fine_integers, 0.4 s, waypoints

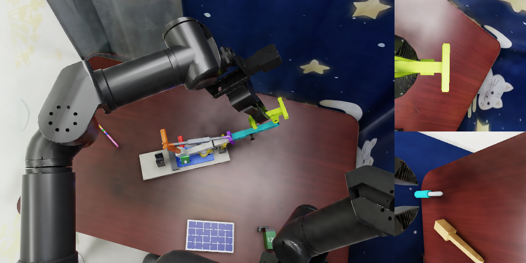R 153 -352 56, -4 -60 -80, 100 -7 1, 30. L 524 -70 201, -1 -61 -79, -89 -36 29, 16. Camera 148 14 969, 35 9 -93, 26 -97 0
15270,-35201,5597,19229,17835,-6398,2954,52397,-7020,20083,21635,-13232,4414,1596

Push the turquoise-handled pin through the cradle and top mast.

14744,-37798,2116,19126,17799,-6533,2954,52415,-7023,20069,21632,-13230,4414,0
